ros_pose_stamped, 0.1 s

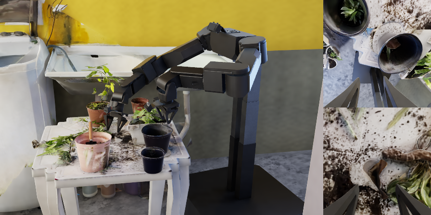R 612 -50 45, 33 31 -89, 68 -73 0, 59. L 449 267 197, -5 -17 -98, 28 -95 14, 38. Camera 978 1692 805, -32 -88 -34, -94 34 0
right_pose: {position: {x: 0.6121, y: -0.0500, z: 0.0455}, orientation: {x: -0.906, y: -0.355, z: -0.214, w: 0.086}}
right_gripper: {position: 0.0593}
left_pose: {position: {x: 0.4486, y: 0.2671, z: 0.1971}, orientation: {x: 0.986, y: 0.140, z: -0.038, w: 0.079}}
left_gripper: {position: 0.0384}

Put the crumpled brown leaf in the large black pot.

right_pose: {position: {x: 0.6146, y: -0.0476, z: 0.0402}, orientation: {x: -0.900, y: -0.363, z: -0.223, w: 0.090}}
right_gripper: {position: 0.0546}
left_pose: {position: {x: 0.4489, y: 0.2670, z: 0.1973}, orientation: {x: 0.986, y: 0.140, z: -0.039, w: 0.080}}
left_gripper: {position: 0.0402}
